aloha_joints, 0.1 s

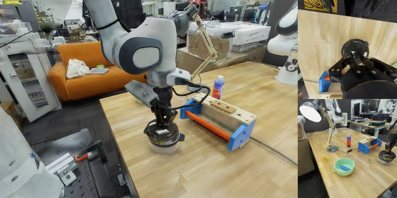R joints 10 9 -6 -153 5 162 -3, 418 17 106, 1 1 -100, 0 100 1, 31. Camera 160 -330 457, 45 75 -49, 84 -54 -5
[0.167, 0.150, -0.110, -2.672, 0.087, 2.834, -0.049, 0.35]

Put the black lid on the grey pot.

[0.159, 0.193, -0.103, -2.644, 0.100, 2.847, -0.066, 0.00]
